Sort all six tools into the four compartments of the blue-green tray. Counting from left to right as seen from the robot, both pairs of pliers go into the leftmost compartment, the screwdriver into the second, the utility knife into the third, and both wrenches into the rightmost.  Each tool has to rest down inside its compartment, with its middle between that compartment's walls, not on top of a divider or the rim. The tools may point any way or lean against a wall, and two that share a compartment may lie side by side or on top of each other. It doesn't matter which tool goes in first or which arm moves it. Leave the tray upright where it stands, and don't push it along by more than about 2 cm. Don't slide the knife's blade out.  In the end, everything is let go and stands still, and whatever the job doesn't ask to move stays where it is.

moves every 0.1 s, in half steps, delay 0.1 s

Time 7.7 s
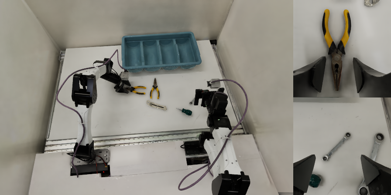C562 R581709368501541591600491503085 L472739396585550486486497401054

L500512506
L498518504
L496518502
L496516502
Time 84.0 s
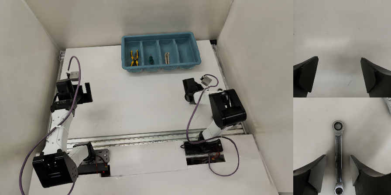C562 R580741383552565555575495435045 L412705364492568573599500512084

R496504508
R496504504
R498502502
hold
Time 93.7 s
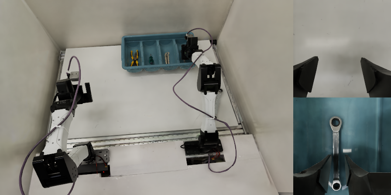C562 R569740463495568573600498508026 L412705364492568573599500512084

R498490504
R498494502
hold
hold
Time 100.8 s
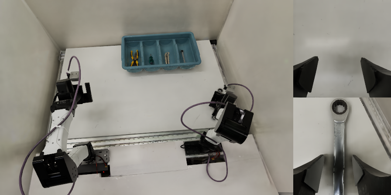C562 R611742372529560575594498465048 L412705364492568573599500512084

R498502498500500500460
R496502498498500502482
R496502498498500502482
R496502498498500502482
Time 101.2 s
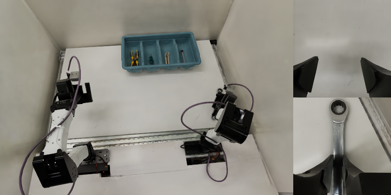C562 R612742372530559575594498465018 L412705364492568573599500512084

R496482498
R496462498
R498434500
R503406508
R511412521506500496490
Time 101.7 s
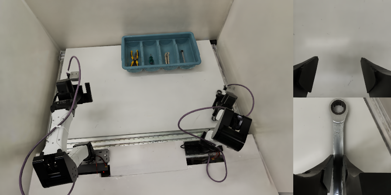C562 R610740368528564572594498465018 L412705364492568573599500512084

R514426527510500495490
R512450525510500495490
R513462523510500497490
R516454531514500493490
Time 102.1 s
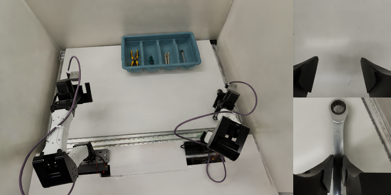C562 R609736367527566570594499465018 L412705364492568573599500512084

R520448537519500491490
R515436545519500491490
R509430547517498491490
R494414560512496495490
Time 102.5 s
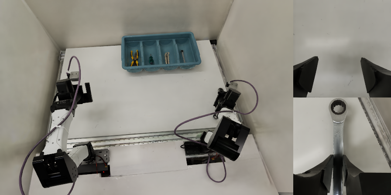C562 R610732370528564572594499465018 L412705364492568573599500512084

R478406567506494496490
R460400592502490498490
R453402609500490500490
R446426623494490502490
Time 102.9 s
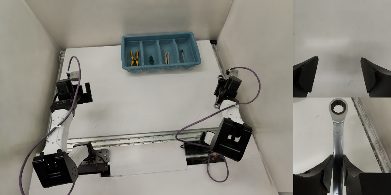C562 R606716384523558578596498473018 L412705364492568573599500512084

R444446629492492501490
R442466633492492499490
R439474638494490500490
R441478643496490498490
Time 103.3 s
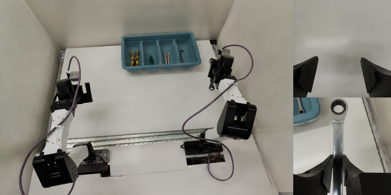C562 R596706406514560579599499483018 L412705364492568573599500512084

R441476647498488498490
R439480648500488498490
R436484650500486498490
R437498642498488498490
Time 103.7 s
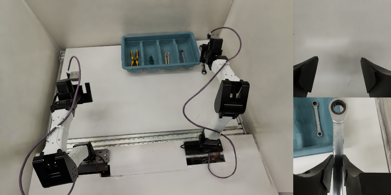C562 R585703432506560580600499493018 L412705364492568573599500512084

R437508634496486498490
R443520617496486498490
R447524605496486498490
R453526585496488498490
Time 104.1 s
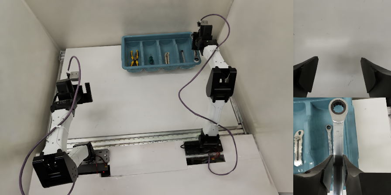C562 R576704455501559581600499500018 L412705364492568573599500512084

R457524575496488496490
R465518550496488496490
R472514534496490496490
R481508511496492496490
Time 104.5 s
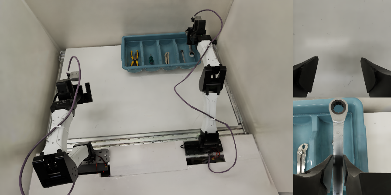C562 R571708468497559580600499504018 L412705364492568573599500512084

R488502501496494496490
R492498496
R492494498
R492492501
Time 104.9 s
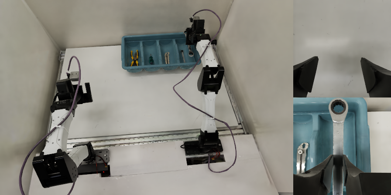C562 R570709469496562579600499506018 L412705364492568573599500512084

R492492503
R492492503
R492496503
R496500500
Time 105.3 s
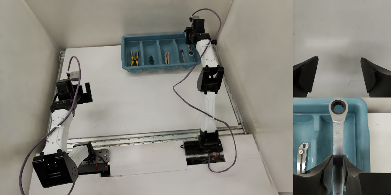C562 R570708469496561579600498507018 L412705364492568573599500512084

R500502500
hold
R504502500
R504502500
R504502500
hold
R504502500
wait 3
R500516500
R498528500
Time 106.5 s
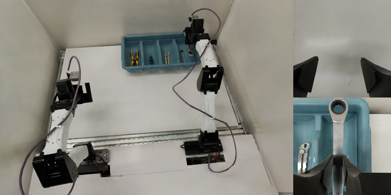C562 R569708469495561579600497508018 L412705364492568573599500512084

R498546500
R498544500
R498532506508500502490
R497520510512500503490
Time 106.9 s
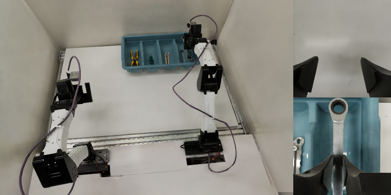C562 R569721467495566575600498508018 L412705364492568573599500512084

R497512514514500503490
R495506514516500501490
R495500516516500501490
R497504514514500501490
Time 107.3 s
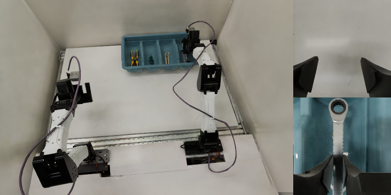C562 R569730467495565576600498508018 L412705364492568573599500512084

R497506510512500501490
R498514506508500501490
R498514504
R498510504
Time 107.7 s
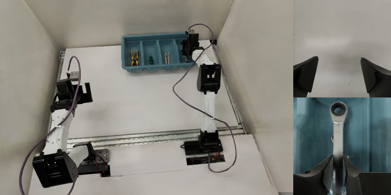C562 R569733468495562578600498508018 L412705364492568573599500512084

R498508504
R498510502
R498510500502500500514
R498510500500500500513
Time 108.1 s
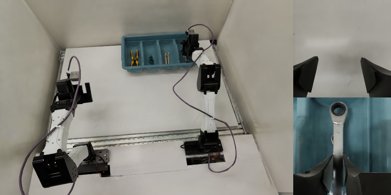C562 R569733469495561579600498508018 L412705364492568573599500512084

R498510498500500500512
R499516492
R499520488492500499500
R499524486492500499500
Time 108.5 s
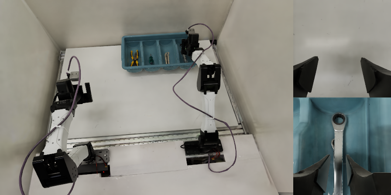C562 R568732471495558582600498508030 L412705364492568573599500512084

R499524486492500499500
R499522486492500499500
R499512490494500500500
R498504494
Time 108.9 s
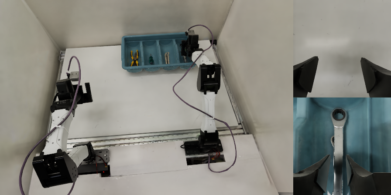C562 R568734470495559580600498508030 L412705364492568573599500512084

R498504496
hold
hold
hold
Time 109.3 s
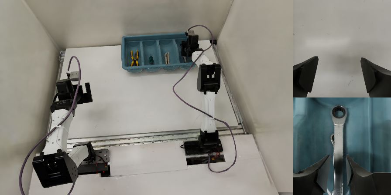C562 R569735469495561579600498508030 L412705364492568573599500512084

hold
R498496502
R498496502
R498496502
R500496502
R502496502
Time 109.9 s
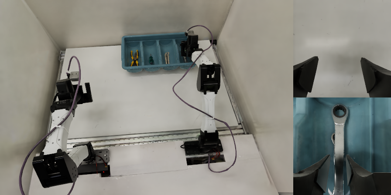C562 R568735469495561579600498508030 L412705364492568573599500512084

R502496502
R502496502
R502496502
R502496502
R502496502
R502496502
R502496502
hold
R502496502
R502496502
hold
R502496502
R502484496
R503472488
R504432470
R505394450
R509356418
R510332398
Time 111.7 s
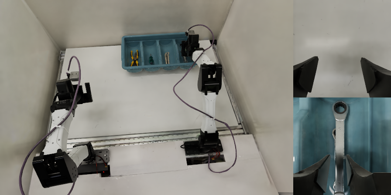C562 R568729465495562578600498509030 L412705364492568573599500512084

R514362369500500500540
R518404349494500500540
R521464331488500499540
R521502321484500499516
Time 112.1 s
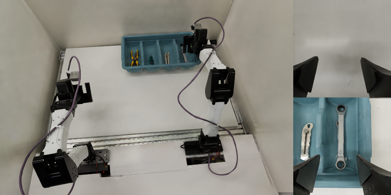C562 R569705447495559581600498508070 L412705364492568573599500512084

R523518319484500499512
R527512325486500499500
R527502351490500499500
R524504371492498499500
